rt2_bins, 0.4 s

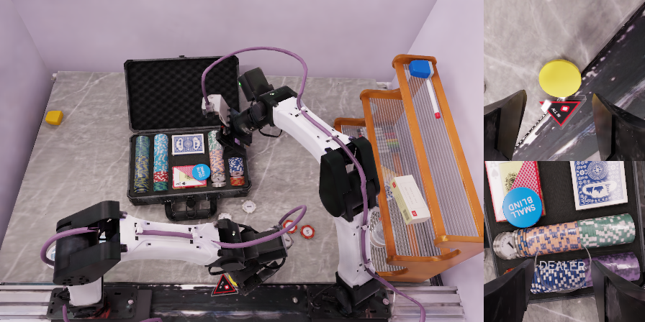R 384 0 121, 1 70 -72, 100 -4 -3, 56. L 69 -44 47, 18 -26 -95, -83 -56 0, 68. Camera -166 1 953, 52 -5 -86, -1 -100 5

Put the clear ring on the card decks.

0 142 160 125 129 127 125 130 128 128 128 128 128 128 50
